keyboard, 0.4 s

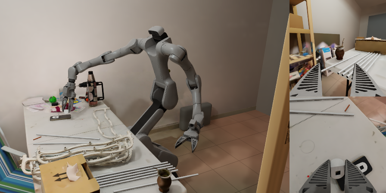R -659 843 1971, -19 93 -31, -97 -13 20, 45. L 244 840 1367, -44 14 -89, -90 0 44, 98. Base. Camera 941, 0 34 94, 100 0 0

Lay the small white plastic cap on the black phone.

R> a37 f4 w46 e16 x4
